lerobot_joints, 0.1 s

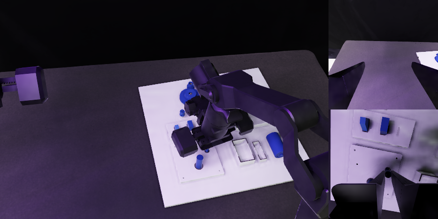R joints 16 100 68 -49 -1 -1, 326 -152 46, 13 6 -99, 30 -95 -1, 9. L joints 1 69 74 -44 -1 -1, 348 254 286, 78 2 -62, 3 -100 0, 86. Camera -106 -10 735, 63 -5 -78, -10 -100 -1
{"right_j1.pos": 16.1, "right_j2.pos": 100.5, "right_j3.pos": 67.6, "right_j4.pos": -48.8, "right_j5.pos": -0.9, "right_j6.pos": -1.3, "right_grip.pos": 11, "left_j1.pos": 0.9, "left_j2.pos": 68.5, "left_j3.pos": 74.2, "left_j4.pos": -44.4, "left_j5.pos": -0.7, "left_j6.pos": -0.7, "left_grip.pos": 100}

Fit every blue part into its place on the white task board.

{"right_j1.pos": 16.2, "right_j2.pos": 101.0, "right_j3.pos": 67.0, "right_j4.pos": -47.8, "right_j5.pos": -0.7, "right_j6.pos": -1.2, "right_grip.pos": 0, "left_j1.pos": 0.9, "left_j2.pos": 68.5, "left_j3.pos": 74.2, "left_j4.pos": -44.4, "left_j5.pos": -0.7, "left_j6.pos": -0.7, "left_grip.pos": 100}
